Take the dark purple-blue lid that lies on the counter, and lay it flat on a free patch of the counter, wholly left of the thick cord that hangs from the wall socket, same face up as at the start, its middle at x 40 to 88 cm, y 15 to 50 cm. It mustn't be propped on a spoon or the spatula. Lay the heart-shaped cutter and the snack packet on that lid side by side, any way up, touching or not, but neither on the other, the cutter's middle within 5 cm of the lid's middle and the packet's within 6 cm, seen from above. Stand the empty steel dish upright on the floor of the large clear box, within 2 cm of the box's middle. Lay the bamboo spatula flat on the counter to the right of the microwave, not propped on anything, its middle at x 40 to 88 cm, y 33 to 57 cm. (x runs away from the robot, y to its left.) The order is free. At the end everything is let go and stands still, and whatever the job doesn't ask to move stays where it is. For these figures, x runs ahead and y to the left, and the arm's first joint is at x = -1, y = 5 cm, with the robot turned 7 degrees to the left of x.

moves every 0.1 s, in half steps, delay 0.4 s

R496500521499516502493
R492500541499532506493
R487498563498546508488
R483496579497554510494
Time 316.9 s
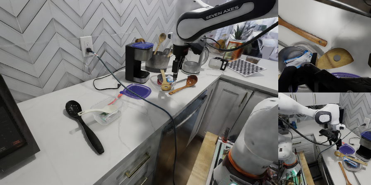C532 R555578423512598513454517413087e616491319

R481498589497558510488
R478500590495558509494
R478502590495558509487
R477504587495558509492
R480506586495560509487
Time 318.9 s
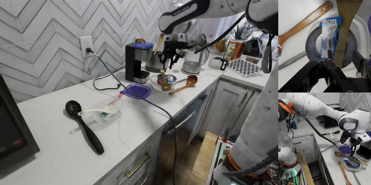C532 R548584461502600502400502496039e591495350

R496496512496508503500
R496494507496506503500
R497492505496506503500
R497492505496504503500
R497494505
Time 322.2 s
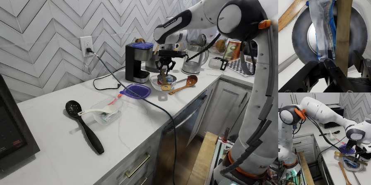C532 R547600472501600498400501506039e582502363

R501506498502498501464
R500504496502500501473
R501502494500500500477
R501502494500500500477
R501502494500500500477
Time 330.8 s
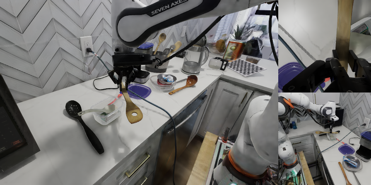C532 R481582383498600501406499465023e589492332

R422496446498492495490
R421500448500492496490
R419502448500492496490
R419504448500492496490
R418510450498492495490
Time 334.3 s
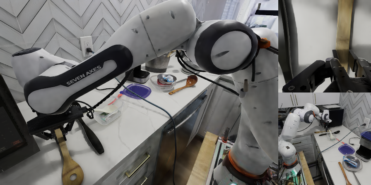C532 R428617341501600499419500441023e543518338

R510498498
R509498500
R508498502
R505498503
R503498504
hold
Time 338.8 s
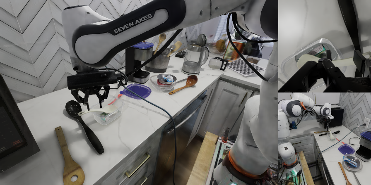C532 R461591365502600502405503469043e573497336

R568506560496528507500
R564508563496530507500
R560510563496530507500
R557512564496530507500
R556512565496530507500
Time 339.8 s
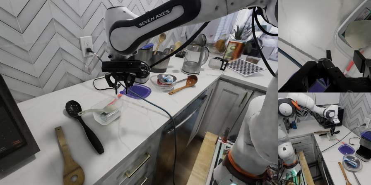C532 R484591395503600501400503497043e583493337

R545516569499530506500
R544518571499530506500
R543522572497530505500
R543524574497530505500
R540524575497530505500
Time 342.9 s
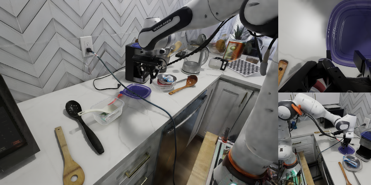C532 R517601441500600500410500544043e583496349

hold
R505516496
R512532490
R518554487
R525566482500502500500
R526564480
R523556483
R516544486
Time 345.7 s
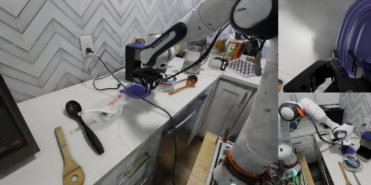C532 R520618440500600501412499547020e580498352

R505506494
R505506494
R505506496
R505506496
R504506497
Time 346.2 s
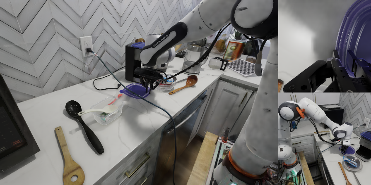C532 R520618440500600500411499546020e581498352

R504506497
R504506497
R504506497
R504506497
R504506497
R504504497
R504488497
R504470497
R504440497
R501410498
R498374504
R498350508
R498378512
R502416514
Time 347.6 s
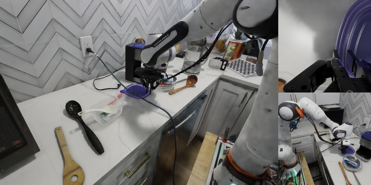C532 R521616438500600499411500546020e582497350

R503454515
R504476518503500495490
R503482520504500493490
R503482520504500493490
R500482518
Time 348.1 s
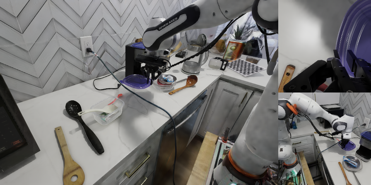C532 R520599437497600499411498545020e587494345

R497486514
R496494512
R497500505
R499504502
hold
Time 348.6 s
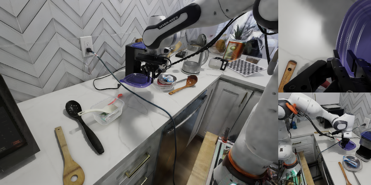C532 R521597438500600500411500545020e587494345

hold
hold
hold
hold
R512476490
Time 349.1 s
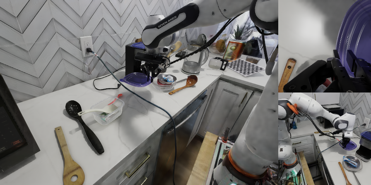C532 R521597439501600500411501545020e588494345

R525456482
R525434466499498502490
R521420450
R500418439501496503490
R482422432
R460434430502494501490
R445444433
R434452441
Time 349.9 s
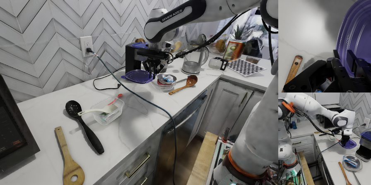C532 R523587436501600499411501545020e591493342

R428458449500496500490
R421464457
R417468461498496499490
R410474464
R404480468498496499490
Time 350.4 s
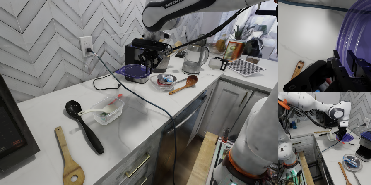C532 R514576425500600500410500543020e594491337

R399488472
R397492473497496501490
R395498477
R394500478496496500490
R393506480496496500490
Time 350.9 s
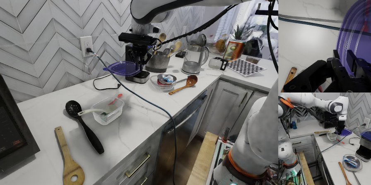C532 R497570417500600501409500541020e588493339

R390512481496496500490
R390520486497496501490
R391526488497496501490
R395536493
R398544496496496500490
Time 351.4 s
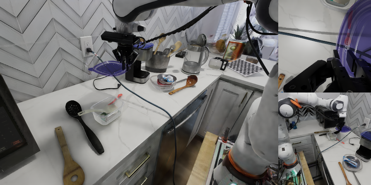C532 R480570413501600501408500539020e578496343

R404554502496494500490
R410562507497494501490
R422572511
R429578515
R442584517498496504490
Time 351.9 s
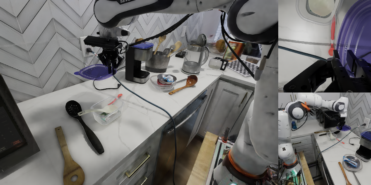C532 R464578412501600501407500536020e566503349

R451590515
R463592510
R473594504500496504490
R480566499500496504490
R487564495500496504490
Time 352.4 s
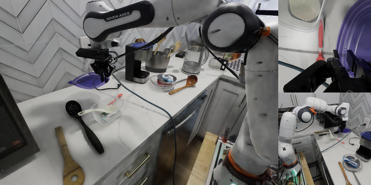C532 R456591415502600500407502535020e558510353

R492558494502496505490
R493558492502496505490
R496544491
R497540492
R497534492
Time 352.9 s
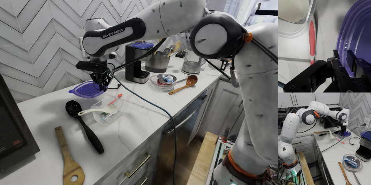C532 R454605416502600499406502535020e553514356

R497534492
R497532492
R497530494
R497528494
R497528494
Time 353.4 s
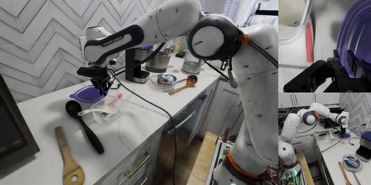C532 R454611416502600500406502535020e552516356

R497528494
R497522494
R497516494
R497510494
R497506494
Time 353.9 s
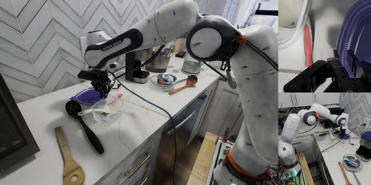C532 R454616416502600500406502535020e552517357

R499506493
R501502494
R503498495
R505496496
R505496496
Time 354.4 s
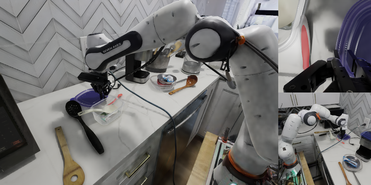C532 R453618416501600500406501535020e551517357

R504496497
R501496498
hold
hold
hold
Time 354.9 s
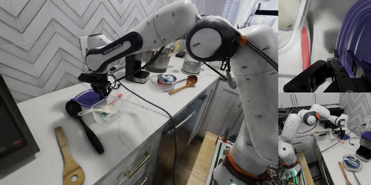C532 R453618415501600500406500534020e552516357

hold
hold
R500500500498500499517
R500500500498500499517
R500500500498500499517
R500500500498500499509
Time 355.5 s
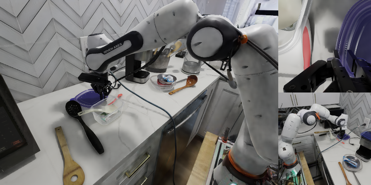C532 R453617415500600500406500534020e552516356

hold
hold
hold
hold
hold
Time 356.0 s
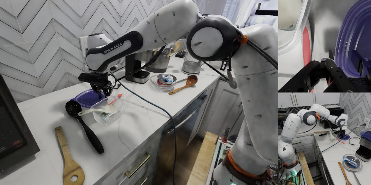C532 R453617415501600500406501533037e552516356

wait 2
R496500500
R496500500
R496500500
R497502501
R497502501
R497504501
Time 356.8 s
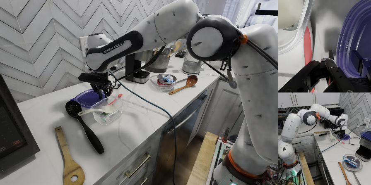C532 R454617415501600500406501533036e552516356

R497504501
hold
hold
hold
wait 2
R500472500
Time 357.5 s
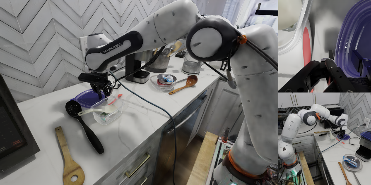C532 R453618415501600500406501533036e552516357

R502446501
R504420500
R510402498
R533404497502498501500
R554412496502496501500
R577428500500494500500
R595440500500492500500
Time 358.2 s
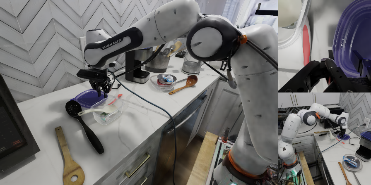C532 R452608416501600500406501533036e554514356

R606452504500492500500
R613458505500492500500
R616462507500492500507
R617466509500494500507
R617470514500494500510
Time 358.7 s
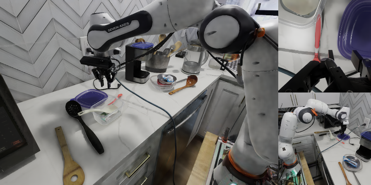C532 R462595418500600500404500529036e561508353

R616474515500492500505
R614478519500492500507
R611480520500492500500
R611482522500492500505
R610484523500492500500
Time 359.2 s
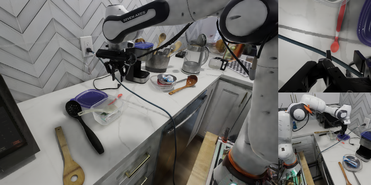C532 R479588424500600500403500524047e571501350

R609488525500492500505
R606490526499492502500
R606492526499494502505
R603494527499494502500
R603496527502492501500
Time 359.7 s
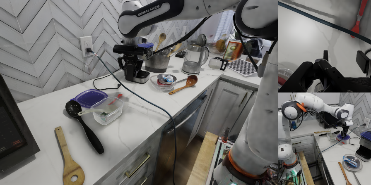C532 R496585432501600500402501519055e579497348

R601498528502492501500
R600500529502492501500
R601500532502492501500
R600502534502492501500
R599504536501492503500
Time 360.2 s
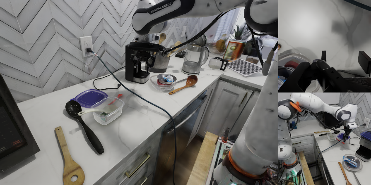C532 R511583439501600499401501514059e584495347

R597506535501492503500
R595506534501492503500
R592508535501492503500
R591510534504492502500
R566508521504494502500
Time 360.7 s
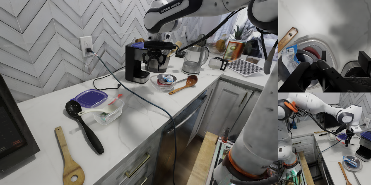C532 R527583448501600499400501509059e588494348

R558512519
R552512518504496502500
R552514521503496504500
R543514518
R536518517
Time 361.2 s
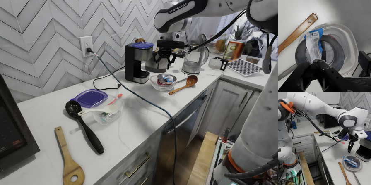C532 R542583456501600498400502504059e590494349

R531522514504498502500
R527524514
R525524513
R523522512504498502500
R524520510
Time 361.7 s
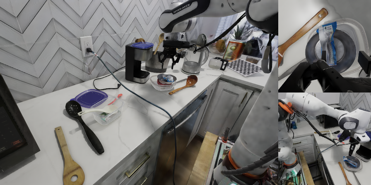C532 R549584458501600498400501502059e591494350

R524520510
R522518509
R517516507
R513514505
R510512503
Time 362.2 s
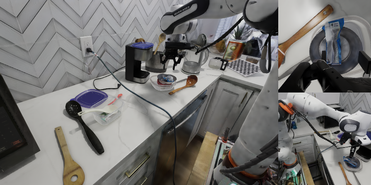C532 R552586460501600498400501501059e591495351

R508510502
R508510502
R508510502
R509510500
R506506497
R503500495
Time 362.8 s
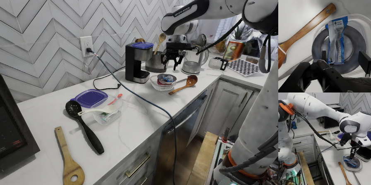C532 R553587461501600498400501501059e591495351

R499496493
R497494494
R497494494
R497496496
hold
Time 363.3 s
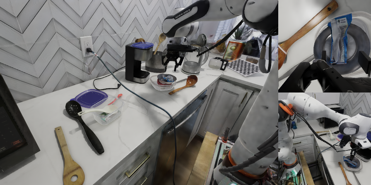C532 R554589462500600499400500501059e591495351

hold
hold
hold
R500528509500498500500
R500550513
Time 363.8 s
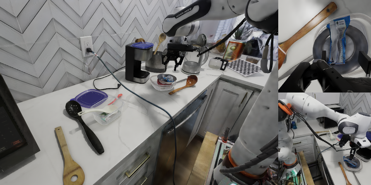C532 R554588461500600499400500501059e592495351

R500554513
R500560513
R499554511
R499548511
R500542509
R498534508
R498530508
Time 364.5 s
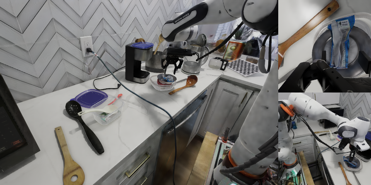C532 R554596462500600500400500500059e590495352

R498526508
R498526508
R498526508
R498524508
R498518508
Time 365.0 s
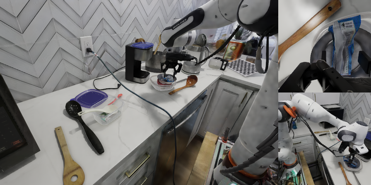C532 R554602462500600500400500501059e589496354

R498512508
R498508508
R498506508
R498506508500498500460
R499504506500498500460
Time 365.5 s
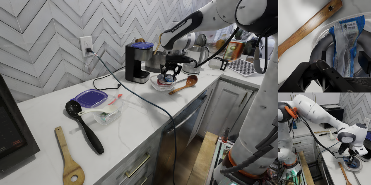C532 R554604462500600500400500500059e588497355

R499502506501500498460
R499500506500500500460
R500498504500500500462
R500498504500500500464
R500498504500500500465
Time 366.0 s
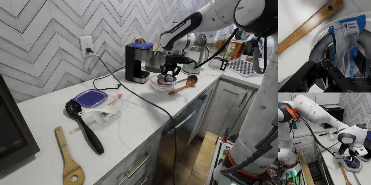C532 R554605462500600500400500500037e588497355

R500498504500500500465
hold
hold
hold
hold
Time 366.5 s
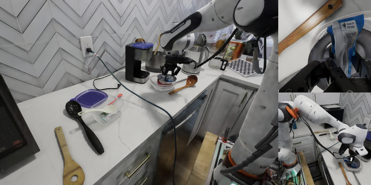C532 R554605463500600500400500500035e588497355

hold
hold
hold
hold
hold
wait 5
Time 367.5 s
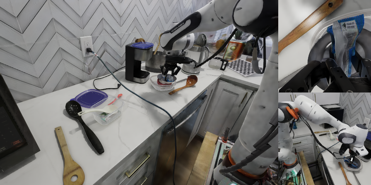C532 R554605463500600500400500500034e588497355

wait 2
R501470498
R501442498
R486412488502496501490
R471394478503494499490
R462414469504490500490
R461442466505488498490
R468472470505490496490
R477490475503492495490
R484498478504492493490
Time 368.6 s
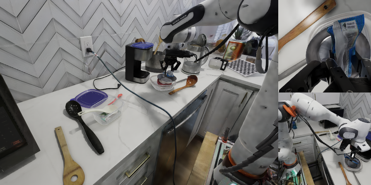C532 R548591461497600500400497496034e590496352

R491498482505494494490
R494496481505494494490
R496494482505496496490
R496494482505496496490
R497496480505496496490
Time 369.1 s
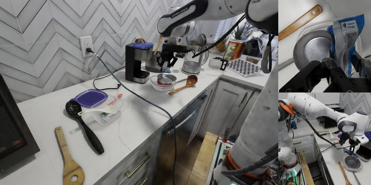C532 R543588458497600500400497491034e591494349

R502498483505496496490
R506500485503498495490
R509502487503498495490
R511502488503498495490
R511502488503498495490
